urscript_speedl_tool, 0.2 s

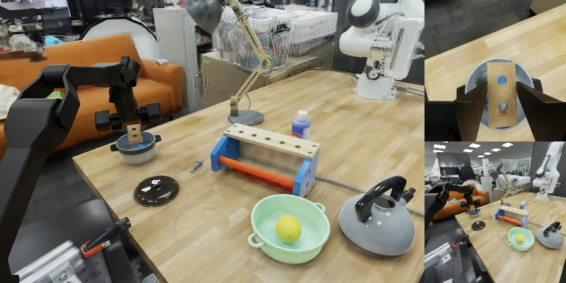R -268 373 759, -13 85 51, 96 -2 26, 38. Camera 471, -2 49 87, 100 5 0

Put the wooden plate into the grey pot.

speedl(in_tool([-0.079, 0.005, 0.165, -0.11, -0.20, 0.37]), a=5)
rq_move(156)
